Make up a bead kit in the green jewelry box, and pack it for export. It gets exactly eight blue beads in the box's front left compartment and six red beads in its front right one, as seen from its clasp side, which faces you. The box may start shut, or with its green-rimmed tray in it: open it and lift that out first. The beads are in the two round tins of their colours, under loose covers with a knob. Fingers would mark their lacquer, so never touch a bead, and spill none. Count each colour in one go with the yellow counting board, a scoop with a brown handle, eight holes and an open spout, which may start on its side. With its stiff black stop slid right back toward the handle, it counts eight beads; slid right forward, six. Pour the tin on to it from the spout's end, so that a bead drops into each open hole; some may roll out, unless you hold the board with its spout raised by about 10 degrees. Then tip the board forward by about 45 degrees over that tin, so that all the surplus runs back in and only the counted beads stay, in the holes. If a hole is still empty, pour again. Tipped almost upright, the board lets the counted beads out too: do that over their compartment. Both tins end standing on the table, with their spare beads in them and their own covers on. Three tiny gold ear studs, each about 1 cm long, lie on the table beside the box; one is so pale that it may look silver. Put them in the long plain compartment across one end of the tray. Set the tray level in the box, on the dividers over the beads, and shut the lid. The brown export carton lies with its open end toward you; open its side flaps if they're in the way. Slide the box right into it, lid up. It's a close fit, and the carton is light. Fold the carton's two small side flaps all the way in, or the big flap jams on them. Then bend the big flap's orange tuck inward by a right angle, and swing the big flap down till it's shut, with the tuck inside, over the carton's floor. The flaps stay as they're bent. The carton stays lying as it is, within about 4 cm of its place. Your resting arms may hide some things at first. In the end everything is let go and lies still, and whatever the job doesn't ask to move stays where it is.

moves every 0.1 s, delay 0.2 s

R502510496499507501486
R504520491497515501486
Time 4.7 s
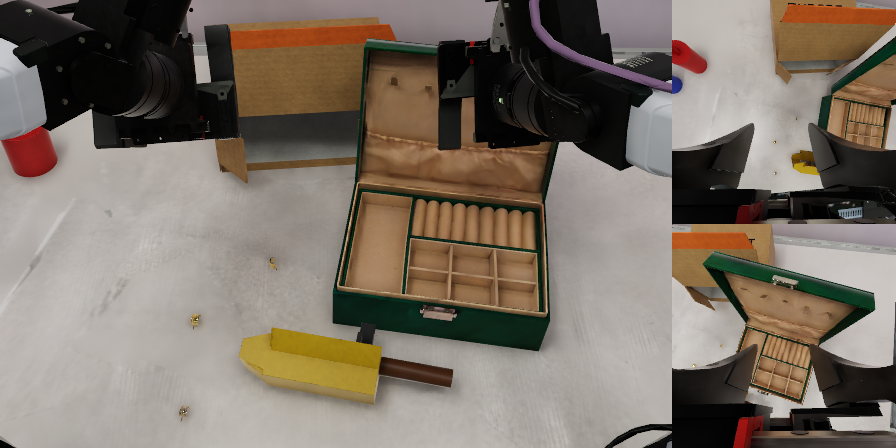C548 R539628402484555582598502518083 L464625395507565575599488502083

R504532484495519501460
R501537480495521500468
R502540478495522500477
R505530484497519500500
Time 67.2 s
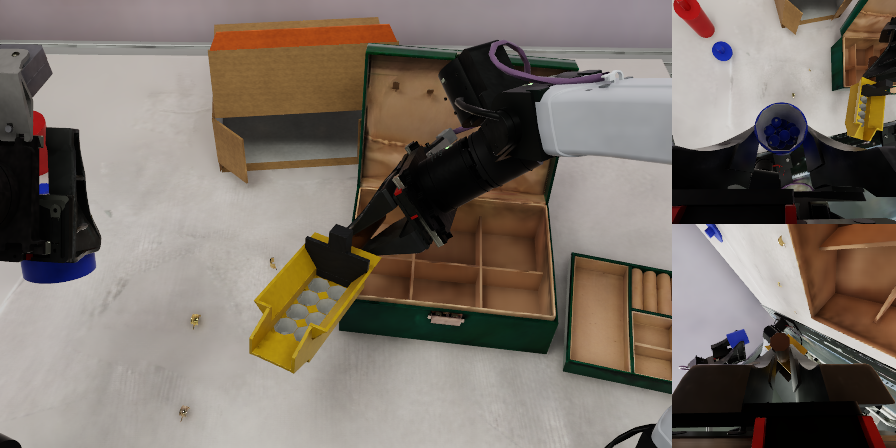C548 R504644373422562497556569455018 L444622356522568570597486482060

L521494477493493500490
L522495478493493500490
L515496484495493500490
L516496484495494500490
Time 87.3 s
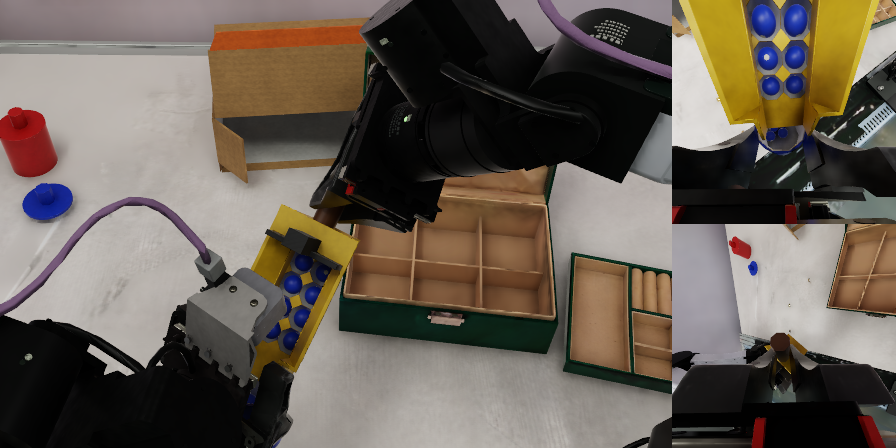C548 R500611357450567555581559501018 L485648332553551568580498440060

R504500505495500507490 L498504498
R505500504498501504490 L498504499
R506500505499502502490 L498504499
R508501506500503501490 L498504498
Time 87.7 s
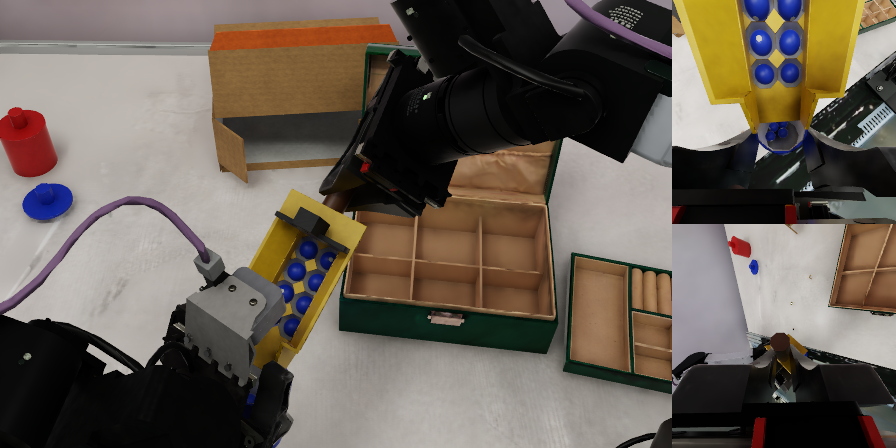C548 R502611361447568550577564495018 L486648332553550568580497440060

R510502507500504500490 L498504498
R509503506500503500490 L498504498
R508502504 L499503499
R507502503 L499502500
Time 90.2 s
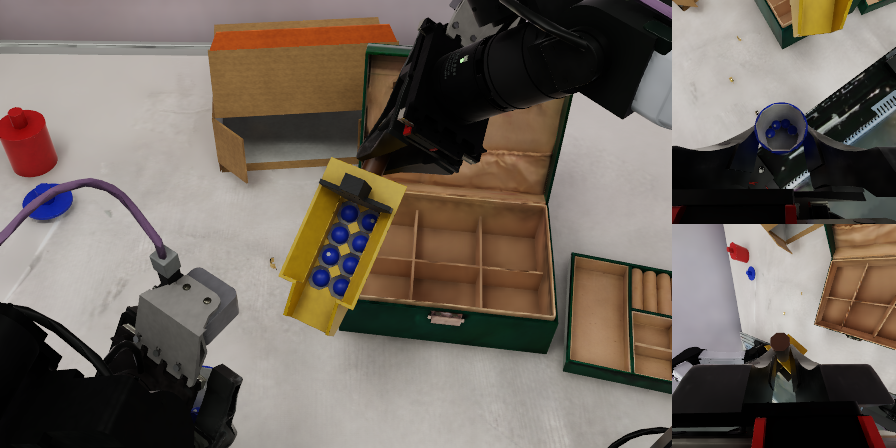C548 R510613375444568548579561505018 L472647330546561565582499443060

R499496538511488500490 L481488515495501505490
R501497540511488500490 L486486515496501501490
R501497541511487499490 L493481514497502496490
R500497537510488500490 L497481513498503494490
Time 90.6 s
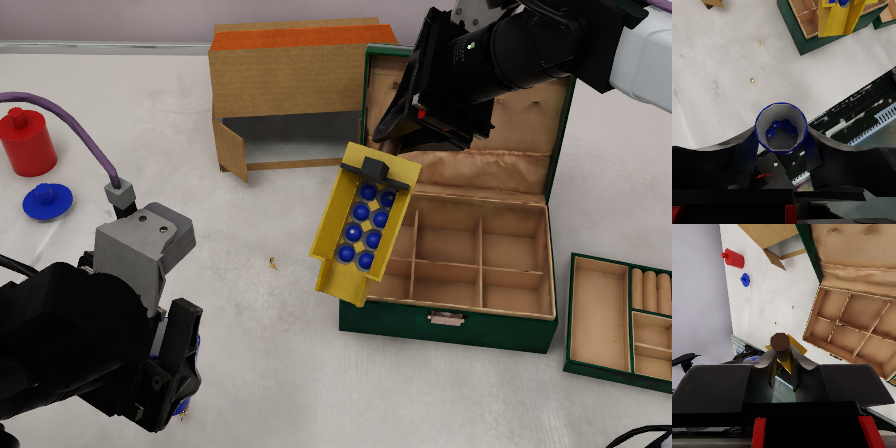C548 R514619387443567548581557515018 L464641338542564564585497448060

R502500540509489499490 L499479515499503493490
R503503539508489499490 L500476518500504492490
R500499532507491500490 L503478515501504492490
R500499525505493500490 L501477517502504492490
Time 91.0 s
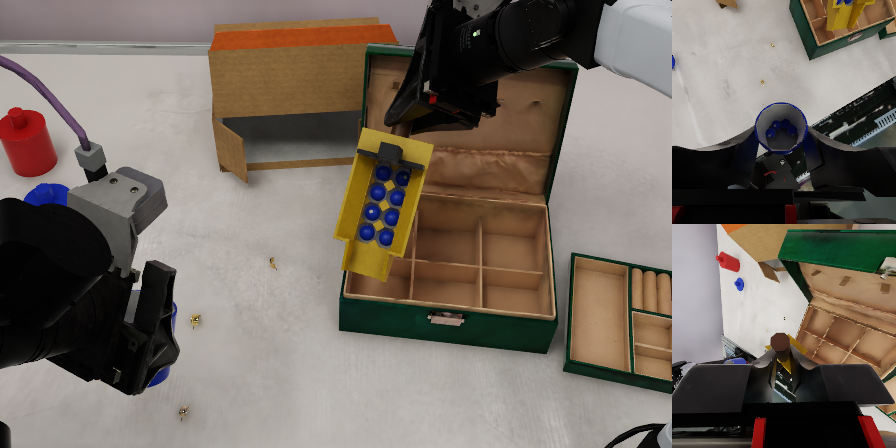C548 R517623398442567546581554523018 L459638344540565564588493453060

R500499516503495500490 L501478518503505492490
R498495509501498501490 L496478524502503493490
R498495505499501501490 L492478528503502493490
R497494503 L493477528504505493490
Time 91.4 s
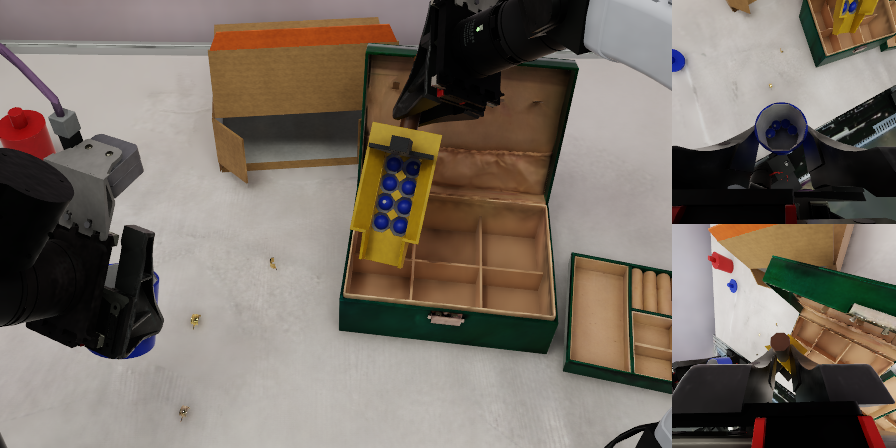C548 R519625403442568546581552526018 L455635348539565565590490457060

R496494503 L493478529505506493490
R496494502 L492479531507506493490
R496494503 L491478533509506493490
R496494503 L489477536511506494490
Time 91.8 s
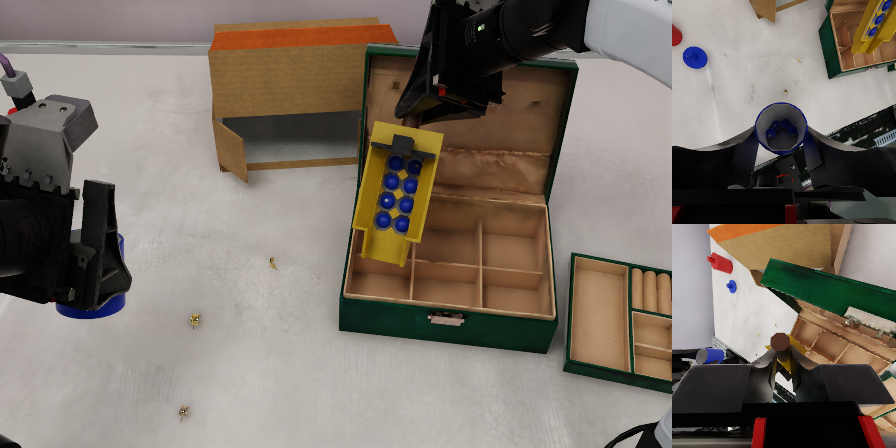C548 R519626404442568546582551526018 L446633358534566568593487466060

R496494503 L486476539512506494490
R497495502 L490476535512506495490
R497498500 L488479536513506495490
R498501498 L486480537514505496490
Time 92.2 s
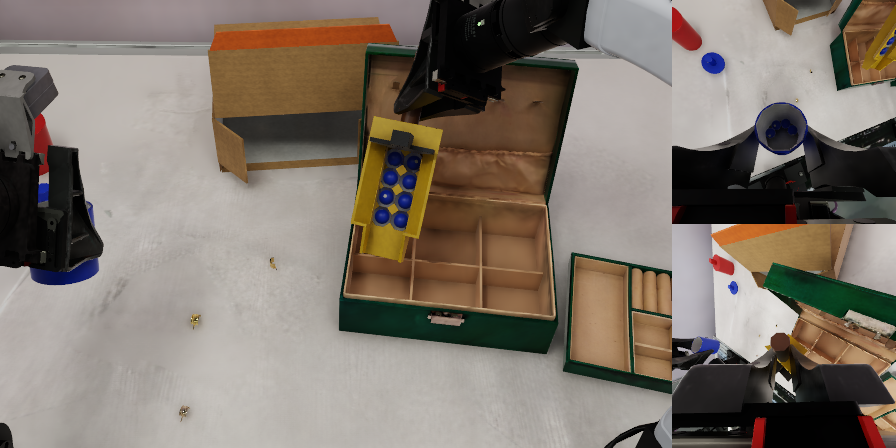C548 R519624405442567547581552527018 L438632366532564570595484472060

R499503498 L481481540515503496490
R499502499 L484482535514503497490
L484483535514503497490
L482484536515503498490
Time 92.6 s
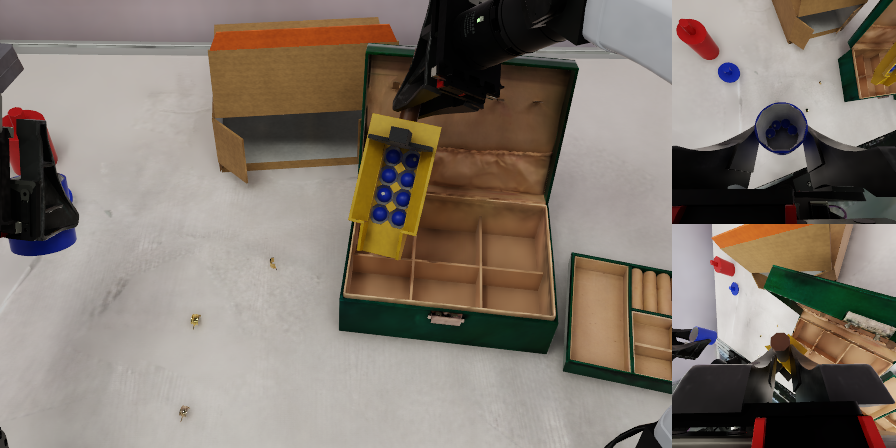C548 R519624405442568546581552525018 L431632373531561573595482474060

L475486540516501498490
L479486535515501499490
L479488536516500498490
L478490536516498497490
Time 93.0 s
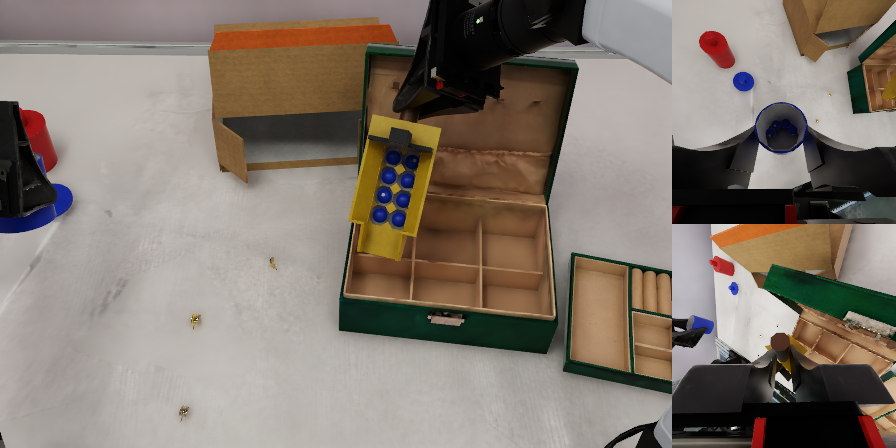C548 R519624405443568546581552525018 L422633383528556578596481479060

L473494539516496496490
L479497531513497496490
L479499530513497497490
L478499531514497498490
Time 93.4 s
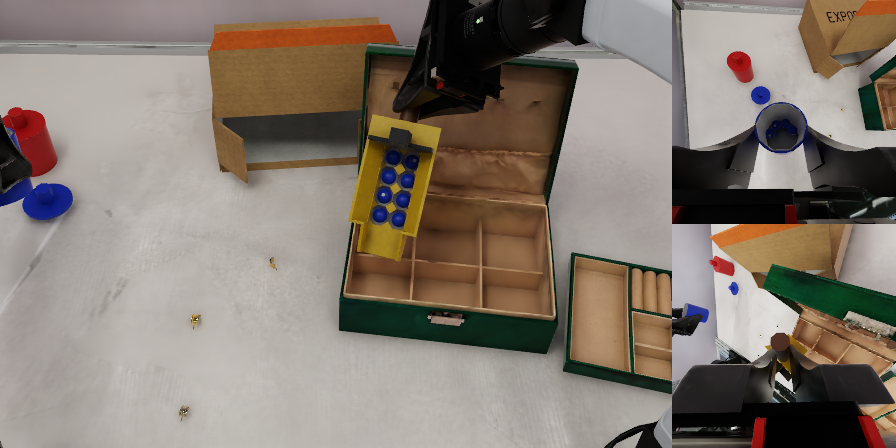C548 R519624405443568546581552525018 L414634391524550583597482483060

L475500532514497499490
L471505532514495501490
L469504531514493503490
L469502530515492505490
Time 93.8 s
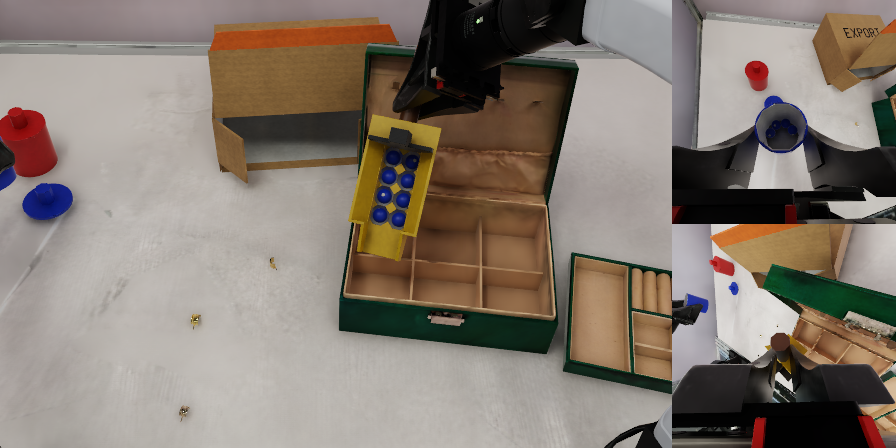C548 R519624405443568546581552525018 L405638399518545588598483489060

L465502532516492506490
L463504533517492507490
L469501527515493507490
L470499528516494509490
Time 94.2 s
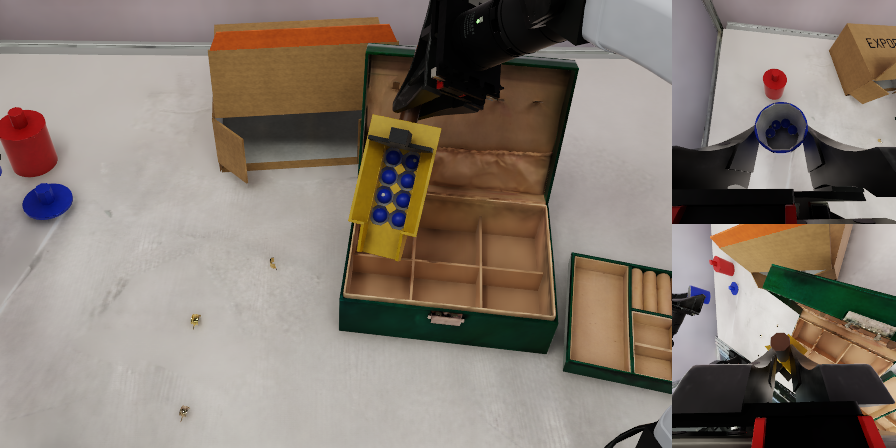C548 R519624405443568546581552525018 L396644407509539592599487495060

L470495530518495511490
L473492528517496510490
L471499527516495511490
L471499528516495513490
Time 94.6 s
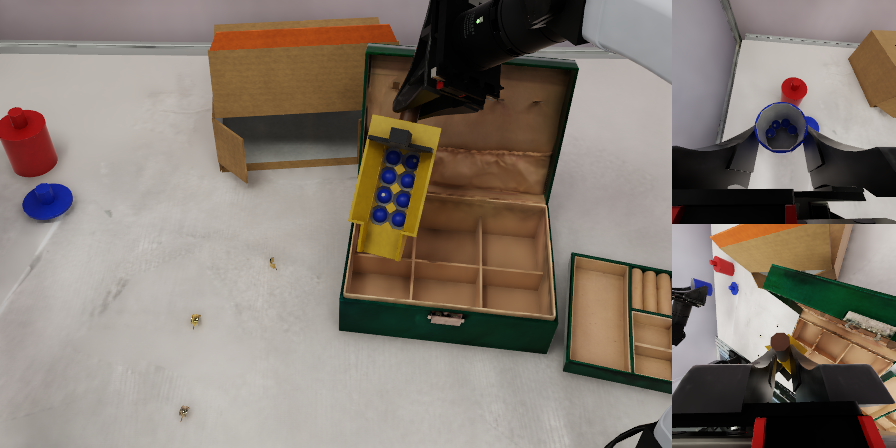C548 R519624405443568546581552525018 L389651414502533594600493500060

L473495526516496513490
L475502524514497512490
L478500523513498511490
L480492521514498511490
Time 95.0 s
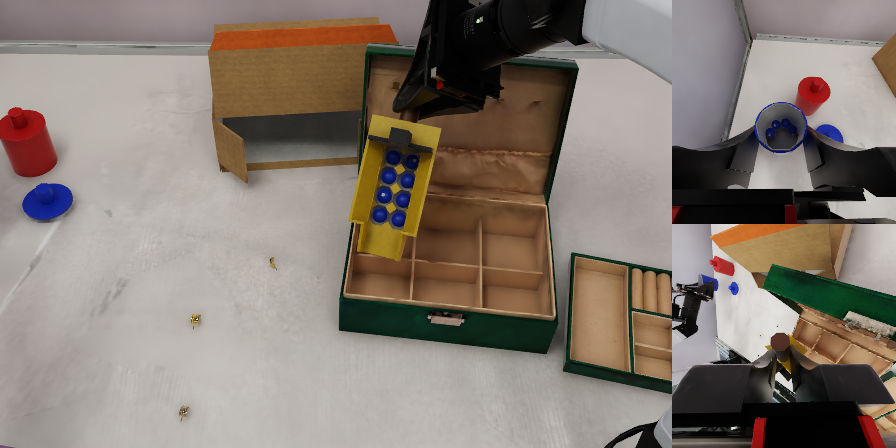C548 R519624405443568546581552525018 L383660419497530595600497505060

L488492515511500507490
L495491509510502505490
L500490507509504503490
L501491506508504503490
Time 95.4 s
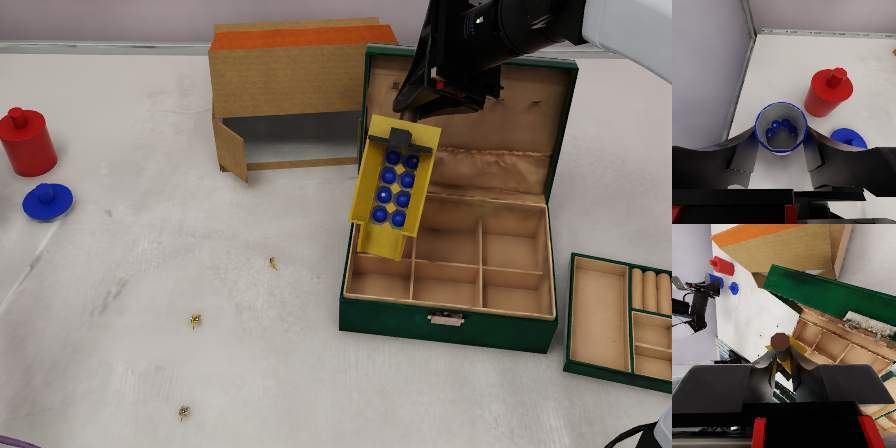C548 R519624405443568546581552525018 L381665422494527596600500506060

L501494504506504502490
L501495504506503502490
L501496504506503502490
L500495504506503502490
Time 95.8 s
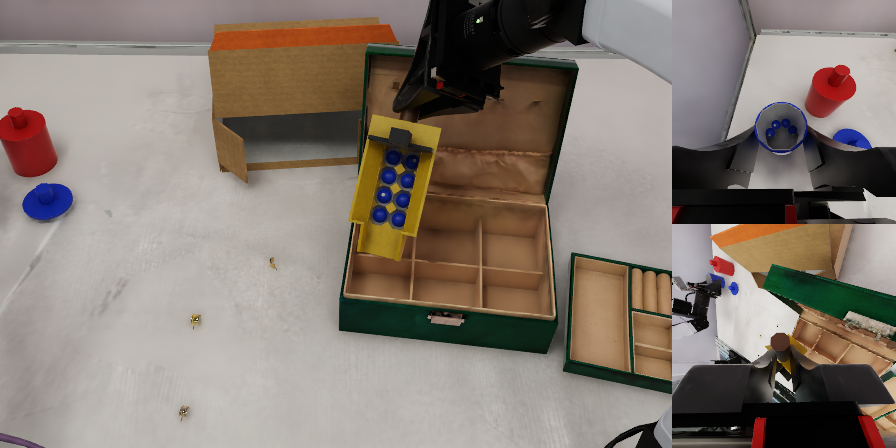C548 R519624405443568546581552525018 L381667422495526596600500506060

L501495503506503502490
L501495503505503501490
L502497501503503500490
L502499500502503499490
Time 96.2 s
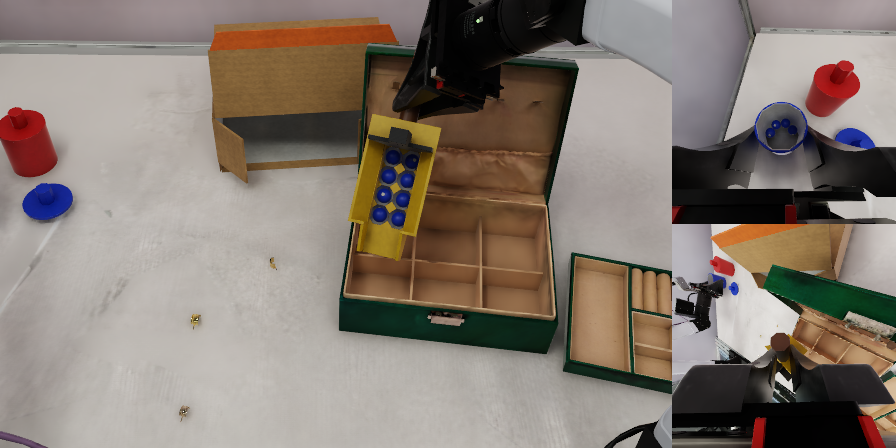C548 R519624405442568546581552525018 L381669423495526596600500505060

L502499500501503499490
L503499500501503499490
L503499500501503499490
L502499500501503499490
L502499500501503499490
L503499500501503499490
L502499500501503499523
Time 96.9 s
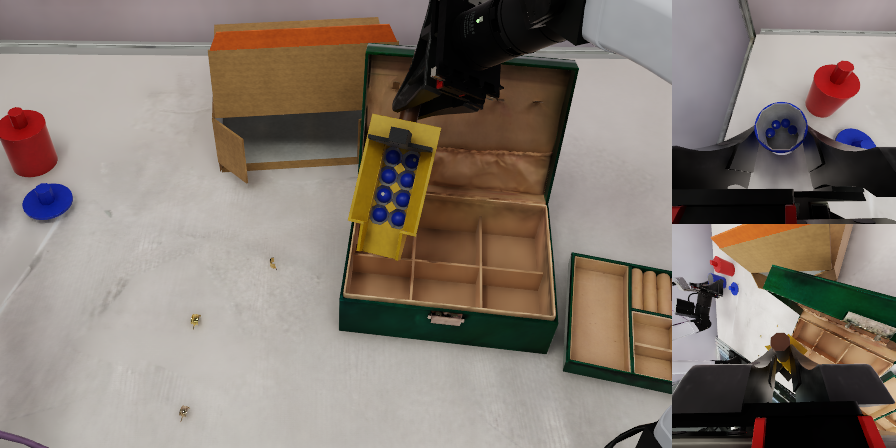C548 R519624405442568546581552525018 L381669423495525597600500505060

L502499500501502500523
L501499500501501500520
hold
hold
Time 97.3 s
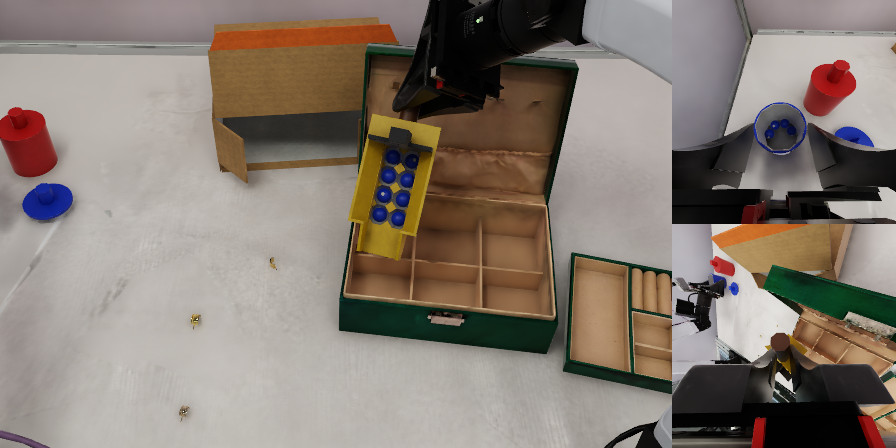C548 R519624405442568546581552525018 L381669423498525597600500503082

hold
hold
L499498501
hold
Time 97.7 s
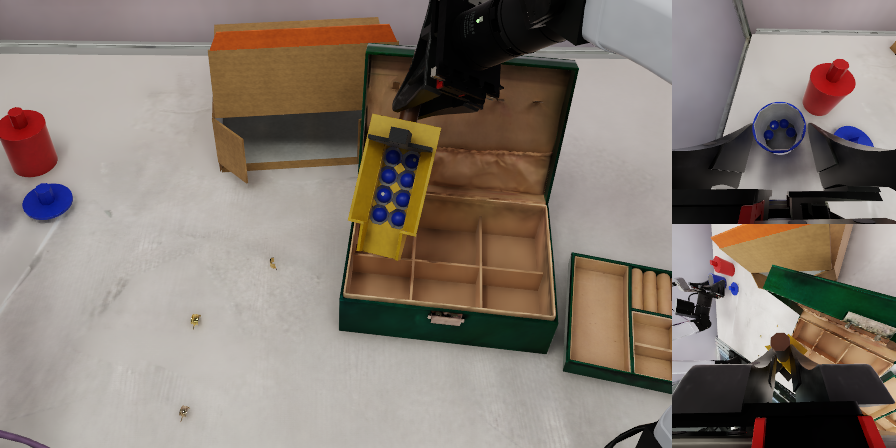C548 R519624405442568546581552525018 L382669423498525597600499502082

hold
hold
hold
hold
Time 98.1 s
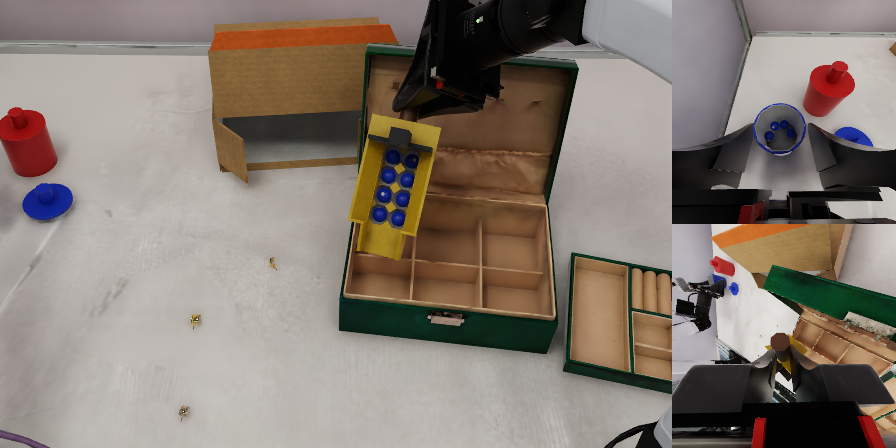C548 R519624405442568546581552525018 L381668423498524597600500502082

R502498507506500498490 L503502493499502500500
R503495514513500496490 L506502486497504499500
R504497516516500495490 L507499476497504499500
R505501515518500494490 L508496467496504499500
R504505507515501493490 L505488463497501500500
R503505501514502494490 L501483463498498501500
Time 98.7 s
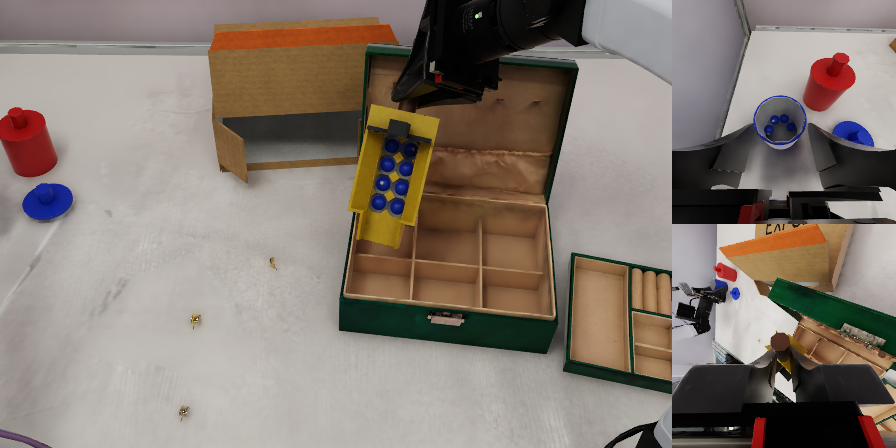C548 R519623409443563552582549530018 L382670418499527596600498502082

R501503498514502494490 L511489462495494499484
R501501496514502495490 L522499460492490496484
R502499499512502496490 L524505468491491495488
R503500500511503496490 L530509474490490496483
